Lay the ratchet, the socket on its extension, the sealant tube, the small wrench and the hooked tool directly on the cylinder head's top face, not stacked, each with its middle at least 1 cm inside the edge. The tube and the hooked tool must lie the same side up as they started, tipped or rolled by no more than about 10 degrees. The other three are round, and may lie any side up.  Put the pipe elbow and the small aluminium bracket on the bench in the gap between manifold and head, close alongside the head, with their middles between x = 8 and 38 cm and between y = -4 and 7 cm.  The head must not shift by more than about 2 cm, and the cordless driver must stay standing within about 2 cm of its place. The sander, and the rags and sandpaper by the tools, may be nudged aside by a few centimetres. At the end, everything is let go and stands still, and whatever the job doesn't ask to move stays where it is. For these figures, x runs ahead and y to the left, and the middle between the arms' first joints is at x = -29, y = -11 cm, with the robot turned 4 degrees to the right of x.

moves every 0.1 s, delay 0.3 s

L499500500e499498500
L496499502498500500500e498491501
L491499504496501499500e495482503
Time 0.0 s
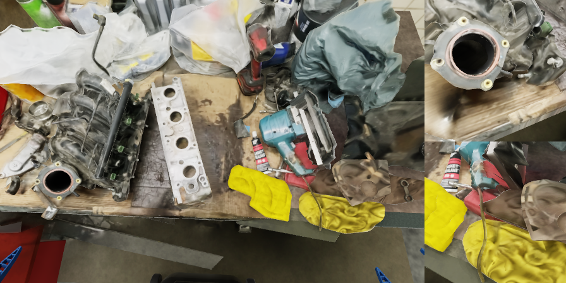C569 R594628239472557578594499534101e599627136 L389630245534556576592497460101e377629145

L486499507495501499500e494473506
L482500509493500499500e493467509
L479501512491500499500e492462515
L476503517491500498500e492459521
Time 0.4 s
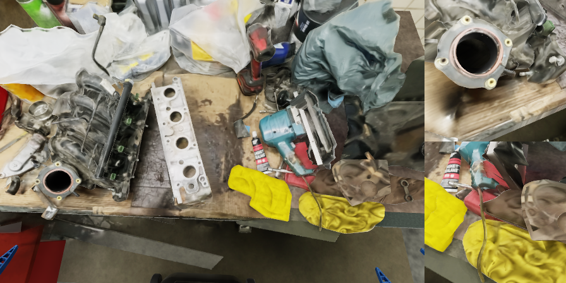C569 R594628239472557578594499534101e599627136 L385629247535558573591495460101e375623147

L474507521490499498500e493458527
L472513524489498498500e494461534
L471518527490498498500e495465540
L469525529490497499500e496472545
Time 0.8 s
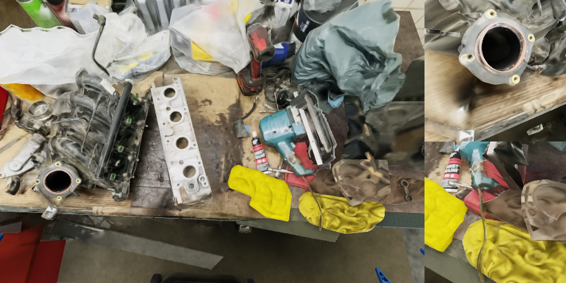C569 R594628239472557578594499534101e599627136 L376629254537566566591489460101e373608155

L468532529489497500500e497480549
L469538527490496500500e498489551
L469545524491496500500e499497549
L469550520491496501500e499505548
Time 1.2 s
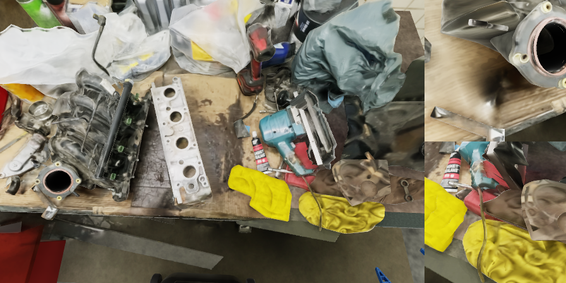C569 R594628239472557578594499534101e599627136 L364638266536573558592483465101e371597172

L471553515491495502500e500512544
L473551510493496503500e501517537
L476548505494497503500e501520531
L480545501494497502500e501521525
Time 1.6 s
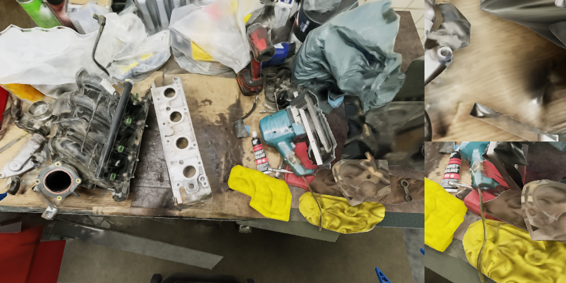C569 R594628239472557578594499534101e599627136 L352656275532580551594480472101e371598191

L484538499496497502500e501520519
L489528498497498502500e501515512
L493516498e501510508
L498507500e501506505
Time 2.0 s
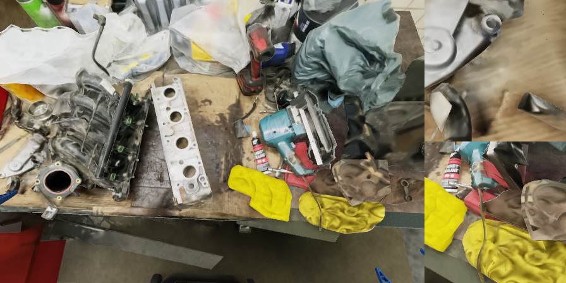C569 R594628239472557578594499534101e599627136 L344673277527584547596482477101e371604202

L500503500
L500501500
hold
hold
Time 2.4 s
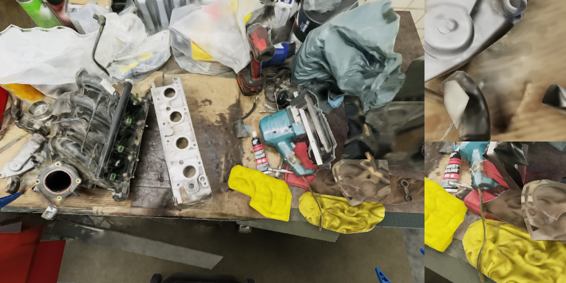C569 R594628239472557578594499534101e599627136 L342677277526585546596483478101e371607204

hold
hold
hold
hold
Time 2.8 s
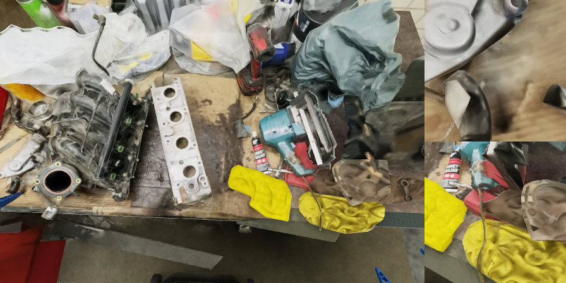C569 R594628239472557578594499534101e599627136 L342678277526585546596483478101e371607203

L499500500500493500460
L496500500500487500460
L496498498500489500465
L496499499500488500484
L495500500500483500494
L497501500500490501500
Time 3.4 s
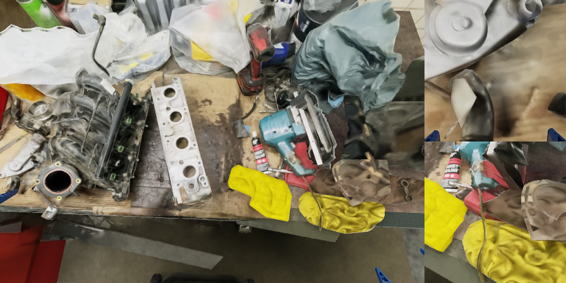C569 R594628239472557578594499534101e599627136 L341678277520585549598482491058e371604199

L500501501
L499502502
L498503503
L498503503
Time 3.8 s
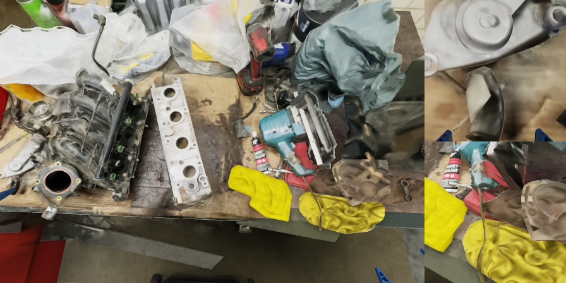C569 R594628239472557578594499534101e599627136 L340678277513585551598483505053e370601195

L498503501
L499503500
L499503501
L499504502
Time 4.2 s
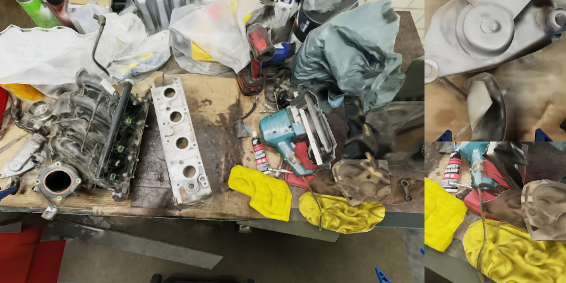C569 R594628239472557578594499534101e599627136 L340679278513585551598483504053e370601196

L499504502
L498504501
L498504501
L499504502
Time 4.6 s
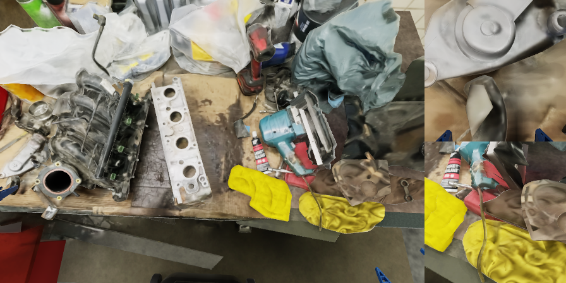C569 R594628239472557578594499534101e599627136 L340681279513585551598483504053e370602197

L499504502
L499504502
L498504501
L498504502
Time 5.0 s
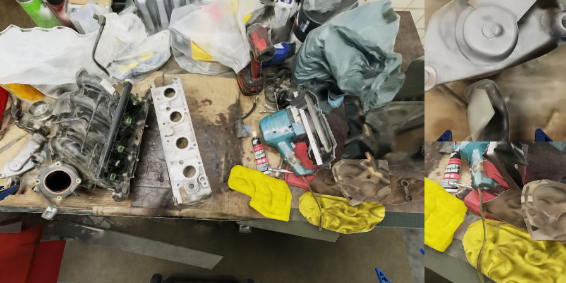C569 R594628239472557578594499534101e599627136 L340682280513585551598483504053e370603198

L498503501
L499503501
L499504501
L499504502
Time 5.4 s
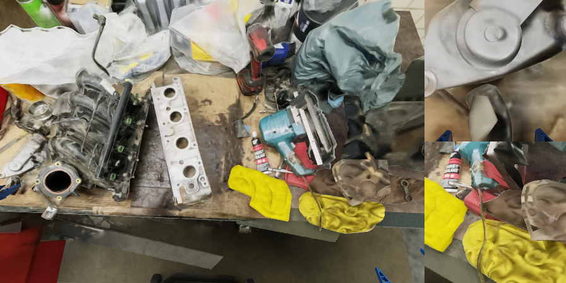C569 R594628239472557578594499534101e599627136 L340683281513585551598483504053e371604199

L499504502
L499504502
L499504501
L498502500
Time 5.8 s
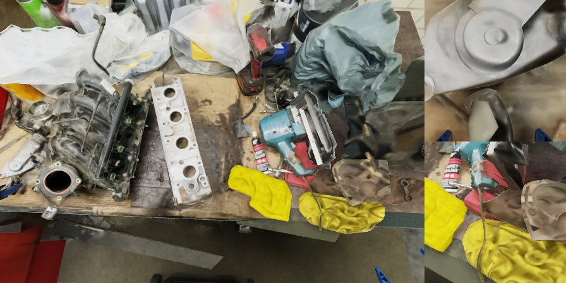C569 R594628239472557578594499534101e599627136 L340684282513585551598483504053e371605200

L498501500
hold
hold
hold
